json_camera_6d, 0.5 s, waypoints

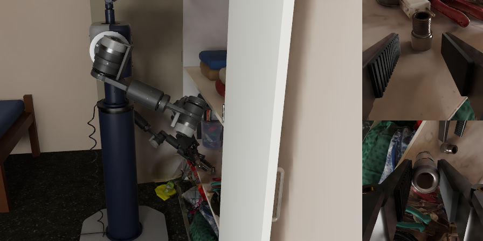R 74 190 1870, 33 70 63, 63 -66 40, 25. L 150 266 2032, 76 55 -34, -56 29 -78, 41. Camera 977, 0 -94 -34
{"right": {"position": [0.074, 0.190, 1.870], "rotation": [-0.700, -0.262, 0.664, 0.631, -0.662, 0.404], "gripper": 0.025}, "left": {"position": [0.150, 0.266, 2.032], "rotation": [0.329, -0.785, -0.524, -0.556, 0.287, -0.780], "gripper": 0.041}}

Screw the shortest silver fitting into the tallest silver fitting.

{"right": {"position": [0.073, 0.196, 1.867], "rotation": [-0.699, -0.261, 0.666, 0.632, -0.662, 0.403], "gripper": 0.007}, "left": {"position": [0.174, 0.281, 2.019], "rotation": [0.336, -0.790, -0.513, -0.555, 0.274, -0.785], "gripper": 0.041}}
